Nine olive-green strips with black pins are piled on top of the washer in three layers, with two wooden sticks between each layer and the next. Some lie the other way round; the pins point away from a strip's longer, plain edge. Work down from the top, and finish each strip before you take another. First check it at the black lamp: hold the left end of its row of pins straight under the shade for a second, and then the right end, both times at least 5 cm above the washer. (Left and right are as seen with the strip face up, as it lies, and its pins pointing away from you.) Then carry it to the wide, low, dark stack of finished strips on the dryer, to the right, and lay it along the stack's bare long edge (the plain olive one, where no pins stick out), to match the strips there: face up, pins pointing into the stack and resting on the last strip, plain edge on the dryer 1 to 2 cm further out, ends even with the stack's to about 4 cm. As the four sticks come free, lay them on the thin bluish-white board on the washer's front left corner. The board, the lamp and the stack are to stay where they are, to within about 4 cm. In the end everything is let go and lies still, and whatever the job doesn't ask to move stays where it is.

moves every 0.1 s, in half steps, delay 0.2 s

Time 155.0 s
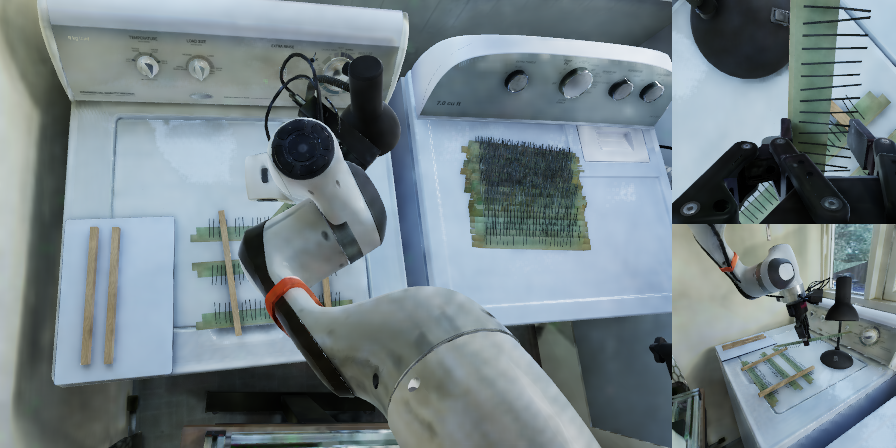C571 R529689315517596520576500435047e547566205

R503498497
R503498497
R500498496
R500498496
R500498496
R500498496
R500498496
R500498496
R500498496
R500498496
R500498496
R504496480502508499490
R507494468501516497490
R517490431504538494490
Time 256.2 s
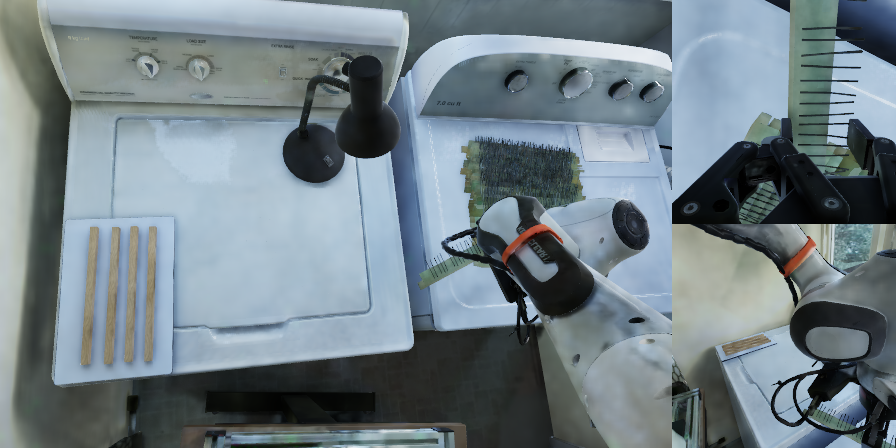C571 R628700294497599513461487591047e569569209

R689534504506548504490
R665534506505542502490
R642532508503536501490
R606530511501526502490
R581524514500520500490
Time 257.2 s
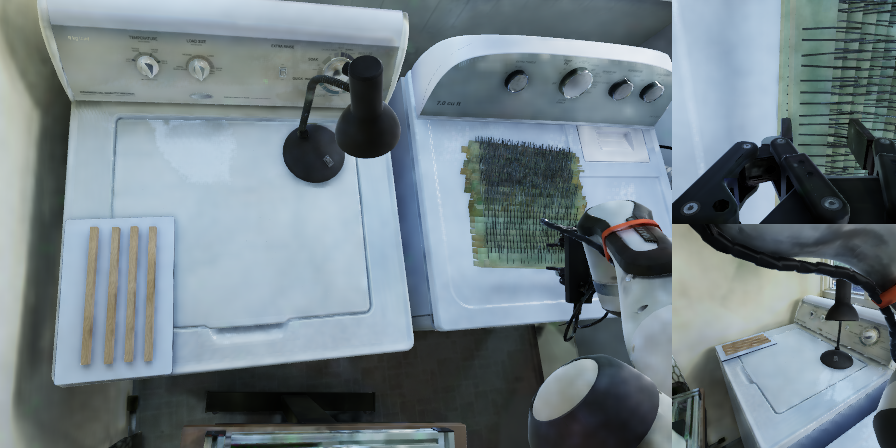C571 R667704292499598522497478597047e584580220

R517514508496506500490
R516512506
R512510503
R507506501
hold
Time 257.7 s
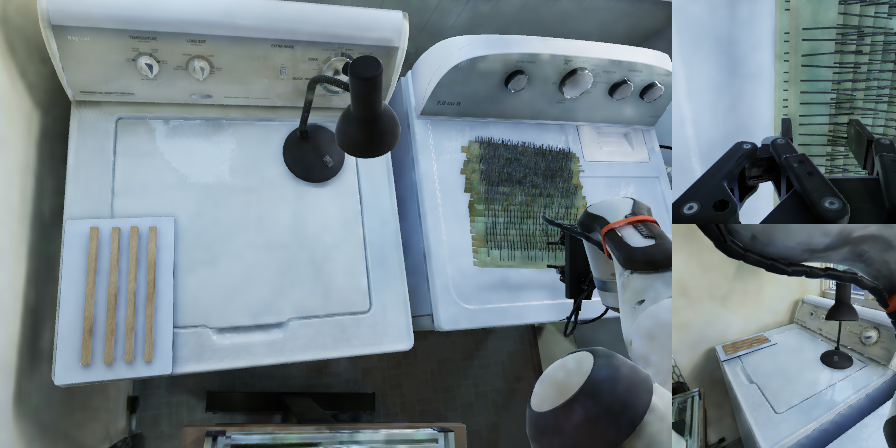C571 R668706293499598521499479598047e585581222

hold
R498496496
R498496496
R496496495
R497496497
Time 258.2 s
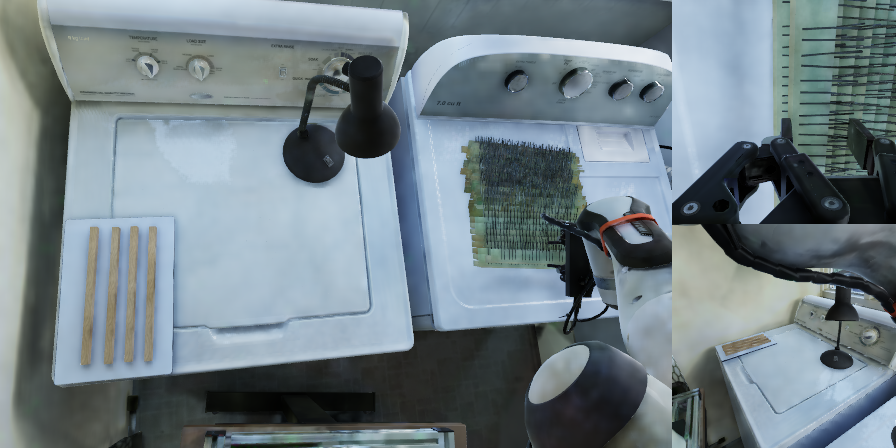C571 R669706293500598521500479598047e585582223

R497496497
R497496497
R497496497
R497496497
R496504491
R496510486
R495524478
R495538474
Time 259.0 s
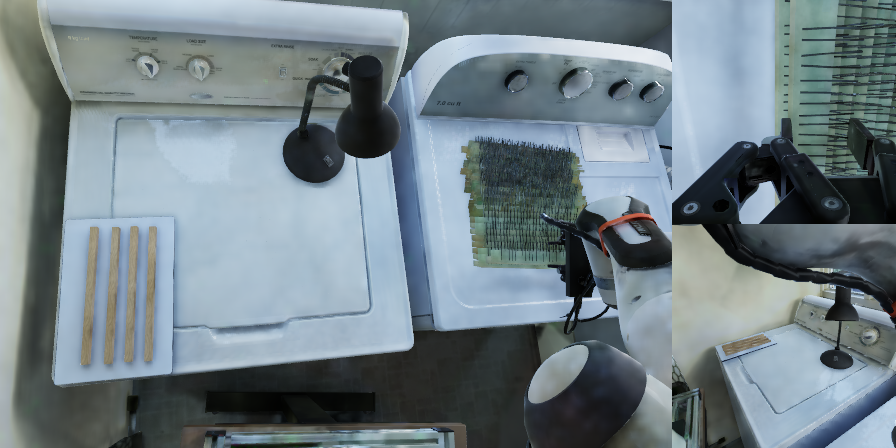C571 R669707293500598520499480598047e585582223

R498546477
R503550483
R507548492505496498490
R507546501507496497490
R509538505507498497490
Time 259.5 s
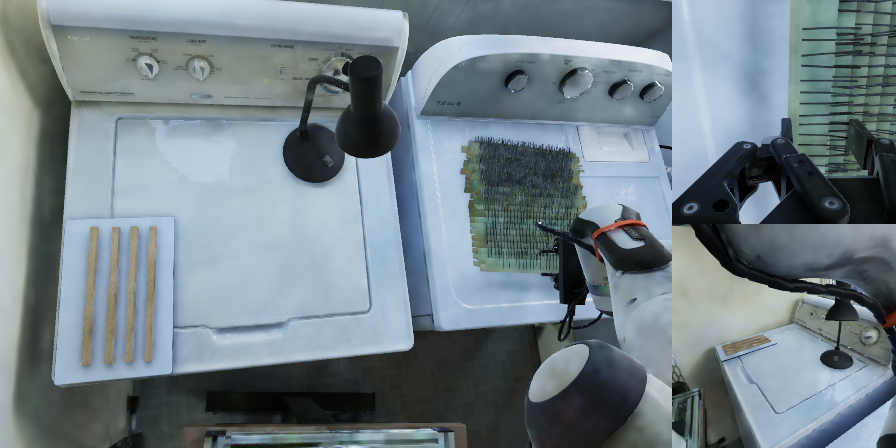C571 R668712288498598517500483598047e586583223

R510532507507498497490
R510524507507498497490
R510518507507498497490
R510514507507498497490
R510512507507498497490
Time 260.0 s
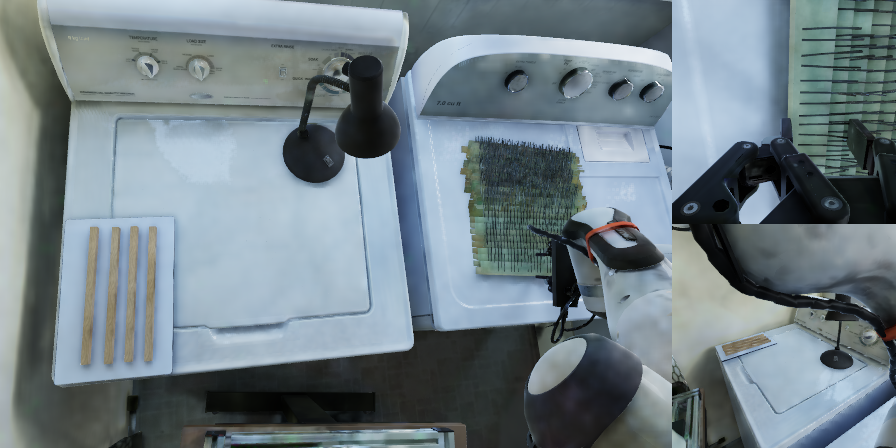C571 R668716288498598518500482598047e587584225

R510512507507498497490
R510512507507498497490
R509512505505498498490
R505510502
R501506502
hold
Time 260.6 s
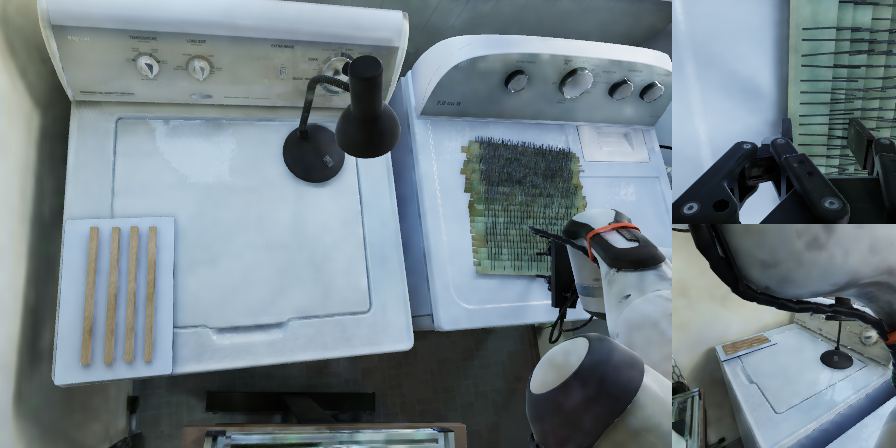C571 R669717288499598520500480598047e588585225

hold
hold
hold
hold
R500498500500500500515
R500498500500500500515
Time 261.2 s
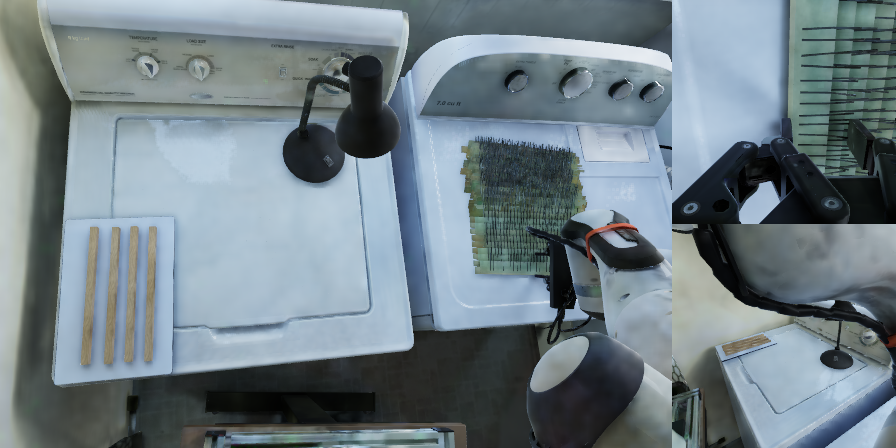C571 R669717289499598521499479598047e588585225

R500498500500500500514
R500498500500500500506
hold
hold
hold
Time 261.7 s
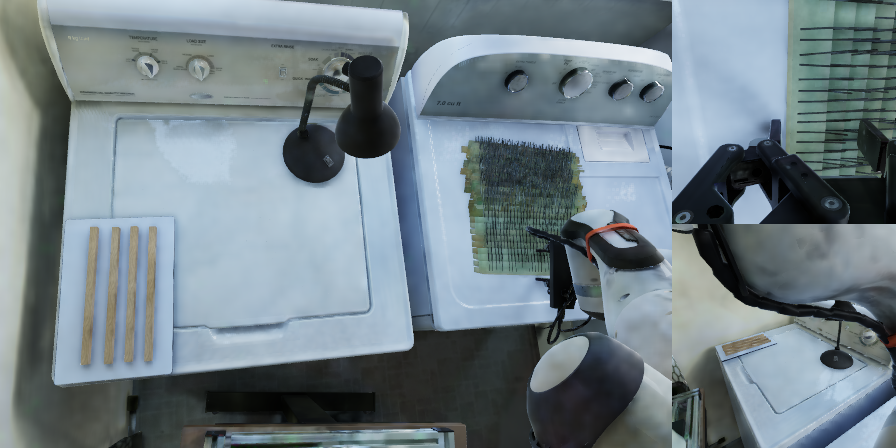C571 R669717289499598521499479598062e588585224

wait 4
R500478500
R500456500
R493404503497500499500
R482360504492500501500
R457330511481500502500
R436316518473502503500
R428338521468504501500
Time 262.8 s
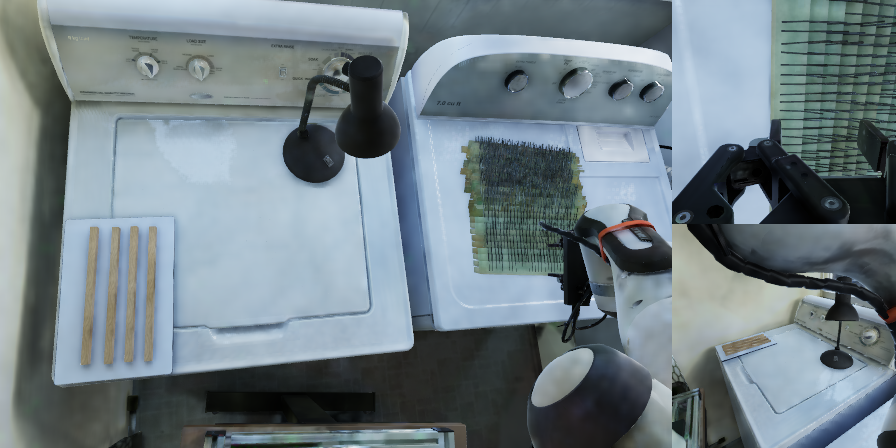C571 R669701291500598520497480598062e583580221

R429368519465506500500
R451414509470506501500
R471446500475506498500
R493476490481506498500
R504492485484506499500
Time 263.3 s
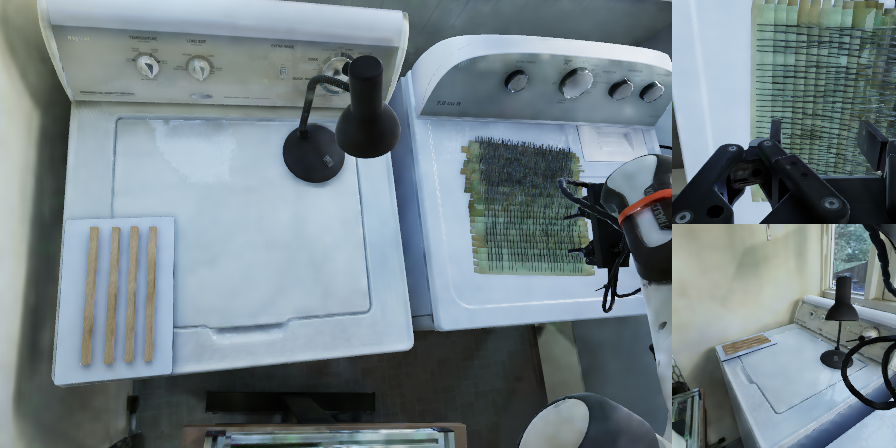C571 R656676298499600507496493600062e575573214

R508500483488506497500
R509500485488506497500
R507502486488506497500
R506502489490506498500
R506502493492506497500
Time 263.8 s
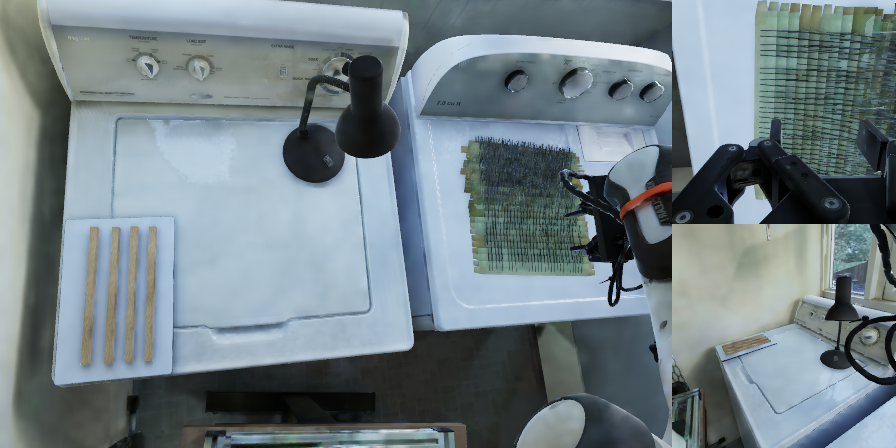C571 R656674297499600503497496600062e574572214

R505502498495504498500
R504504500
R503504501
hold
hold
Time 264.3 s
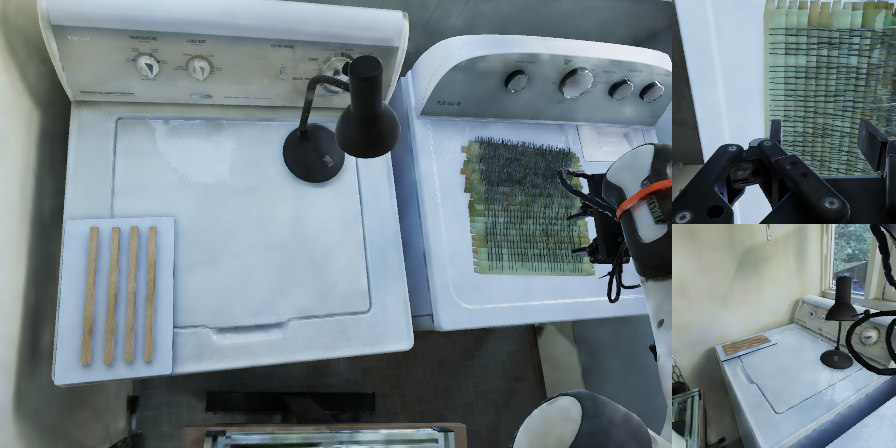C571 R656675296500600500499500600062e574573215

hold
hold
hold
hold
hold
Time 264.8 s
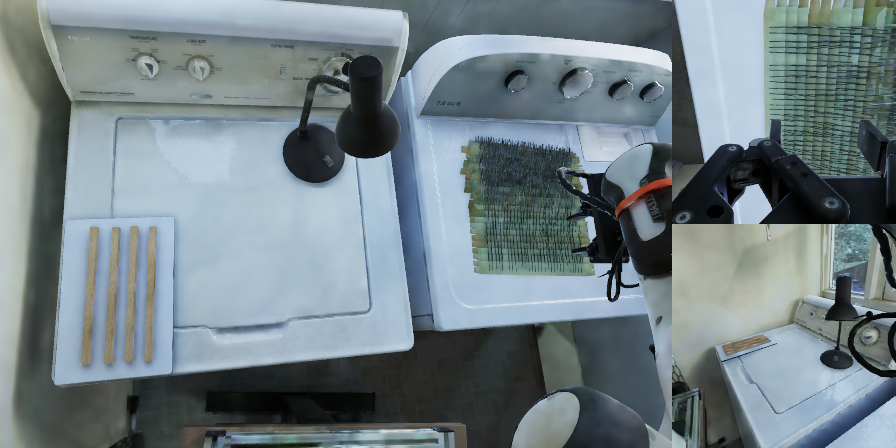C571 R656675296500600500499500600062e574573215

hold
hold
hold
hold
hold
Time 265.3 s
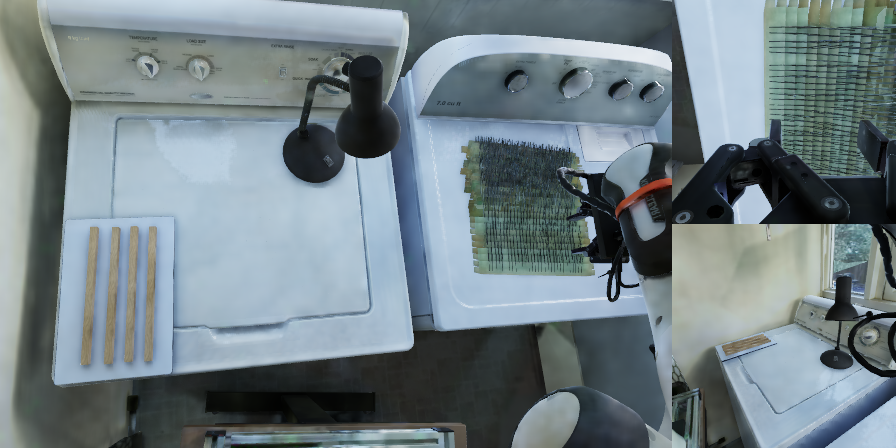C571 R656675296500600500499500600062e574573215

hold
hold
hold
hold
hold
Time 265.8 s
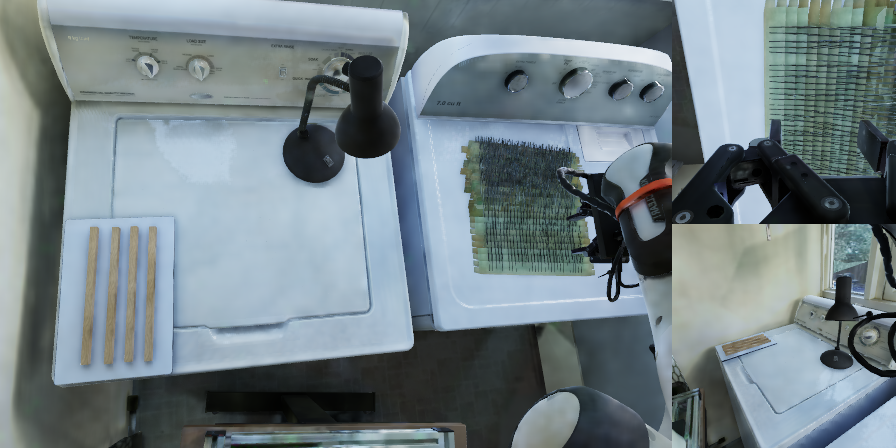C571 R656675296500600500499500600062e574573215

done
